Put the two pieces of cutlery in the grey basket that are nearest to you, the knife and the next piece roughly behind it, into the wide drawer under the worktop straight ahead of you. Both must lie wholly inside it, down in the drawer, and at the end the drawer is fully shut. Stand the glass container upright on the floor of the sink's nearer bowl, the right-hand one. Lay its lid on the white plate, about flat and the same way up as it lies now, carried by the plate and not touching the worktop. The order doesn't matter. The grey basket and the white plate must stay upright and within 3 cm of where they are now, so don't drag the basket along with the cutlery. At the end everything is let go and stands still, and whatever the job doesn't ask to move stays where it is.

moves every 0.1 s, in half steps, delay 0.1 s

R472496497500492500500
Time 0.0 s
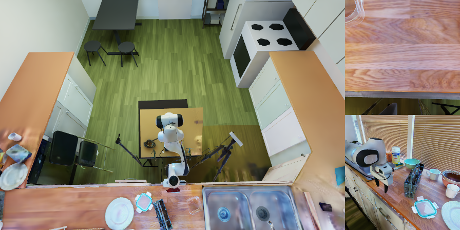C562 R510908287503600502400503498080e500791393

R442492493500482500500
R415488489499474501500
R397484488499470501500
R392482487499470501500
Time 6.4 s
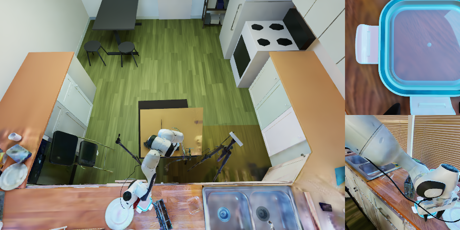C562 R422926261501600501447502415072e483807347

R500506503496500501460
R501504504497500500460
R501504504499500501460
R503504506499500501460
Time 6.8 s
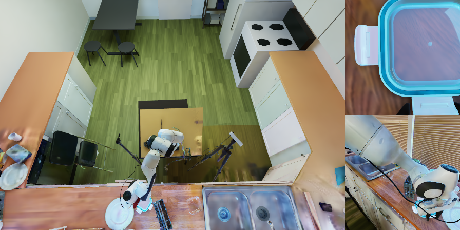C562 R422926261501600500447501415047e483808347

R503504506499500501460
R503504506
R503504506
R503504506
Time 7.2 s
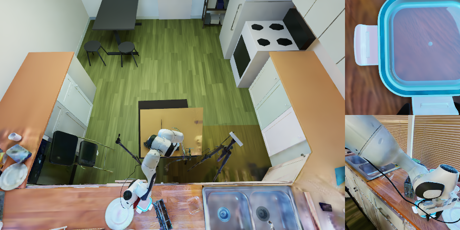C562 R422926261500600499447499415047e483807347

R503504506
R503504506
R503504506
R503504506
R503504506
R504460504497498492490
R504416504491498483490
R504374504486500475490
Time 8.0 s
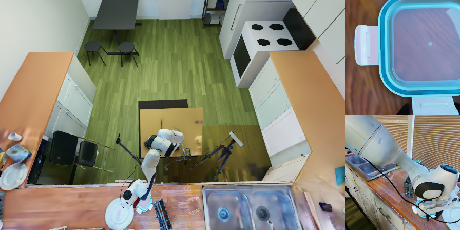C562 R422926261501600498447499415047e483807349

R504340504484500470490
R507322504483498469490
R510322504483498469490
R514328503484498468490
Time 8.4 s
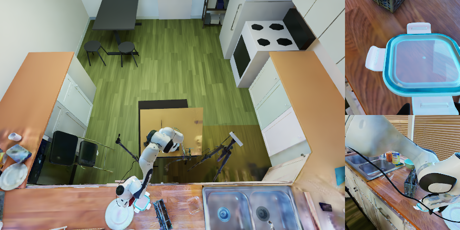C562 R421910261512599490446498416047e482803355

R513336501484498468490
R511384500491496477490
R508430500497496486490
R511468500501496493490
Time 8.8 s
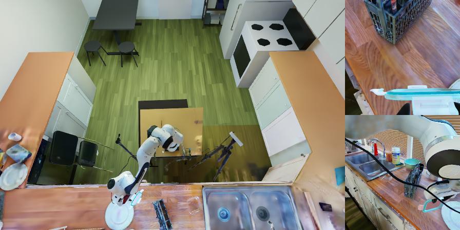C562 R422886261526594480446497416047e482799363

R513488499503496494490
R511492500504498496490
R507492501504498496490
R503492500
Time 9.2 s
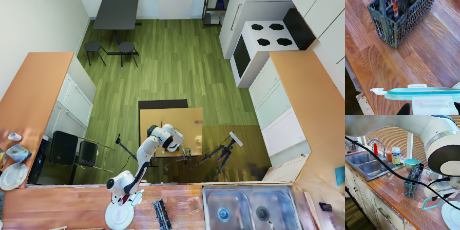C562 R423884261528594480447498415047e482799363

R499492499
R496494499
R494500497
R496502499
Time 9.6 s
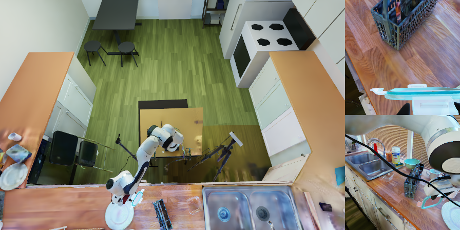C562 R424883261529594481448499415047e482799363

R497504500
hold
hold
hold
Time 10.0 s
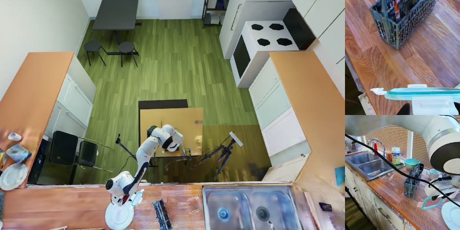C562 R423883261529594482447500415047e482800362

hold
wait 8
R484496479500516500490
R466494458500532500490
R447494437499544501490
